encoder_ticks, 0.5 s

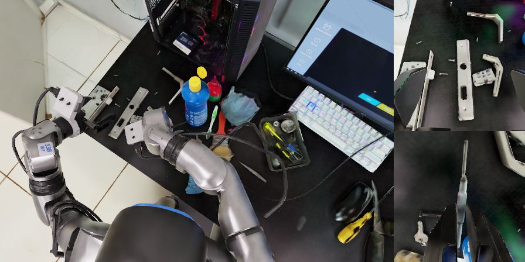R joints -100 13 82 51 14 43 63, 277 110 51, 8 6 -100, 91 41 9, 7. L joints -18 55 34 -22 -14 77 -57, 292 270 147, 72 -34 -60, -37 -93 7, 82. Camera 122 -30 753, 25 7 -97, 19 -98 -2
907,2192,2981,2629,2203,2535,2768,7,1842,2673,2437,1803,1890,2929,1403,82

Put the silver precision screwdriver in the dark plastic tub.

902,2184,2972,2624,2207,2538,2767,0,1842,2673,2437,1803,1890,2929,1403,82
